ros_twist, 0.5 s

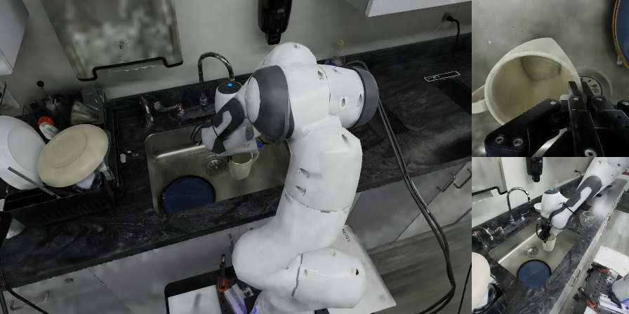R 534 7 -1, 7 1 -100, 9 100 1, 6. Camera -179 170 868, 62 -17 -76, -26 -97 0

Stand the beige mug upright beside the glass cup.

twist: {linear: {x: -0.008, y: -0.164, z: 0.126}, angular: {x: -0.06, y: 0.01, z: -0.19}}
gripper: {position: 0.000}
